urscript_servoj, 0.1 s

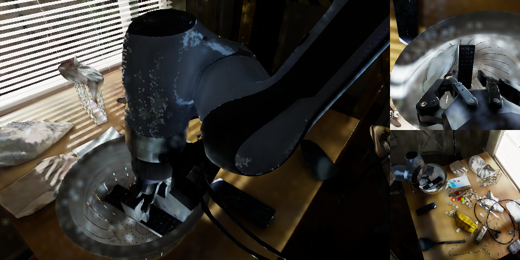R joints 18 32 2 -109 -8 149 39, 627 219 101, 14 0 -99, 22 98 3, 57. Camera 477 476 529, 19 -74 -65, -97 -26 1
servoj([0.3092, 0.5627, 0.0314, -1.9068, -0.1345, 2.6059, 0.6859])
rq_move(91)

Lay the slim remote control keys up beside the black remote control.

servoj([0.3142, 0.6323, 0.0229, -1.8740, -0.1394, 2.6439, 0.6935])
rq_move(89)
